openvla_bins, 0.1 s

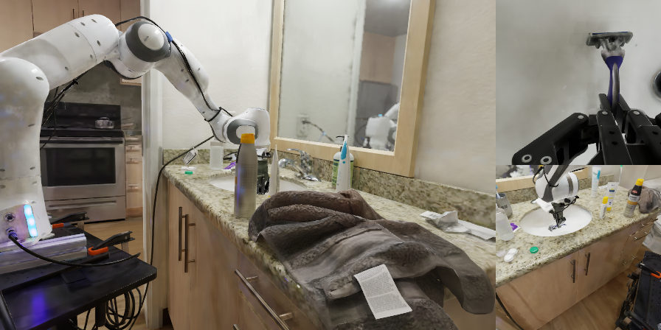R 40 137 1143, 0 98 20, 88 -9 46, 11. Camera 224, 4 -99 -15

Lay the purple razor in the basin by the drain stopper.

128 132 130 127 128 128 0
